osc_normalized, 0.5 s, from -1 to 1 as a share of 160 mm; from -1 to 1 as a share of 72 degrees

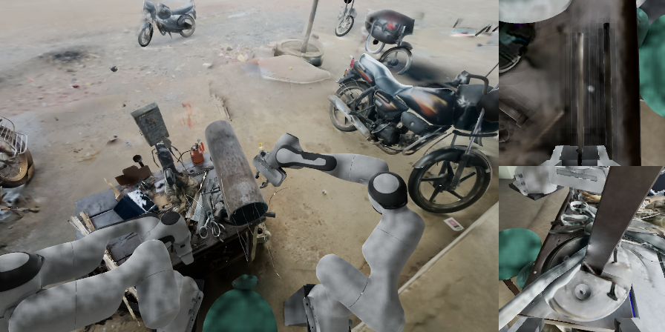R 516 -16 165, -43 50 -75, 77 64 0, 45. L 194 334 21, -11 -2 -99, -87 -48 10, 2. Camera -109 10 1072, 62 3 -78, 5 -100 0

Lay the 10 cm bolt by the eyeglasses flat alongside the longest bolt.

[0.000, 0.000, 0.000, 0.000, 0.000, 0.000, -0.19, 0.002, 0.003, -0.003, 0.000, -0.001, -0.001, 1.00]
